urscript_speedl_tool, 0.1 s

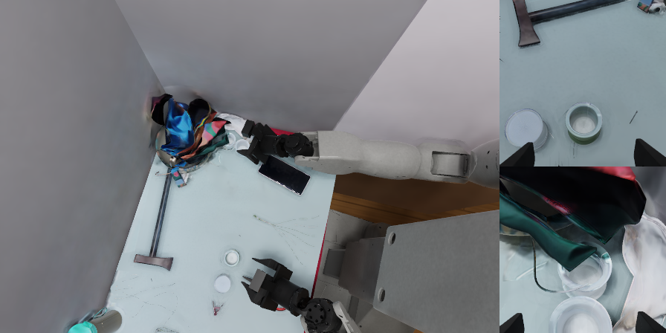R -17 877 323, -73 61 31, 39 1 92, 66. L 3 797 -62, -71 60 37, 46 0 89, 61. Camera 966, 0 96 27, 100 0 0

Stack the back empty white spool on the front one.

speedl(in_tool([0.023, -0.003, -0.001, -0.01, 0.09, -0.06]), a=5) # right
rq_move(68) # right
speedl(in_tool([0.000, 0.000, 0.000, 0.00, 0.00, 0.00]), a=5) # left
rq_move(80) # left
